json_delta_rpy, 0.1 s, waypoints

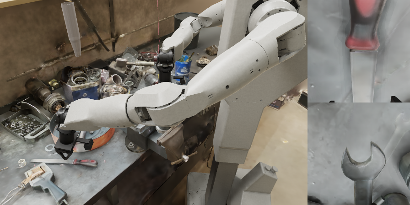R 374 -55 134, -2 4 -100, -6 100 4, 12. L 763 325 59, 21 1 -98, -4 100 0, 40. Camera 322 976 833, 9 -80 -59, -99 -11 0

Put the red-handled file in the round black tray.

{"right": {"position": {"x": 9.1, "y": 0.6, "z": 13.5}, "rotation": {"roll": 0.3, "pitch": -1.0, "yaw": 0.2}, "grip": 0.00}, "left": {"position": {"x": 0.1, "y": 0.5, "z": 0.0}, "rotation": {"roll": 0.1, "pitch": -0.3, "yaw": 0.0}}}
